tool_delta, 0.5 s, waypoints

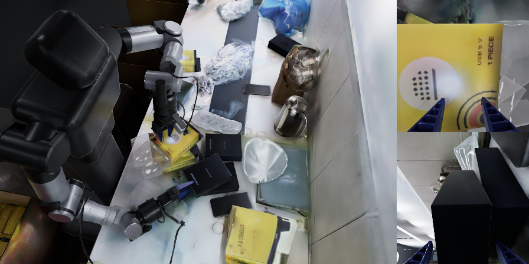R -26 1084 440, 87 -1 49, 0 100 1, 68. L -138 973 611, -3 97 -25, -69 -20 -70, 43. Camera 1159, 0 84 55, 100 0 0

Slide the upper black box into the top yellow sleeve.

R501500511500500500501 L500500501500500500499
